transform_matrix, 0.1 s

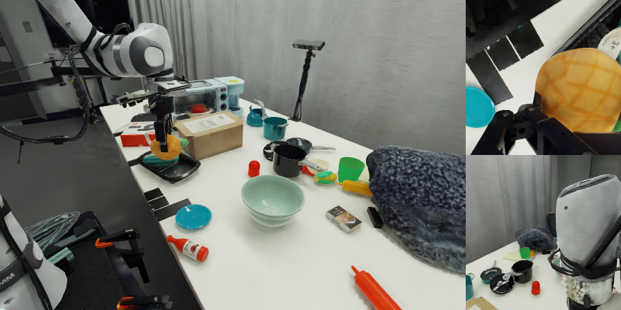R 383 246 129, -7 -10 -99, 47 87 -12, 74. Camera 212 -412 470, 47 72 -50, 84 -55 0
matrix: -0.878 0.473 -0.073 0.383 0.478 0.873 -0.098 0.246 0.017 -0.121 -0.993 0.129; gripper: 0.074

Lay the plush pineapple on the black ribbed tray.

matrix: -0.861 0.505 -0.051 0.395 0.508 0.857 -0.084 0.258 0.001 -0.099 -0.995 0.117; gripper: 0.035
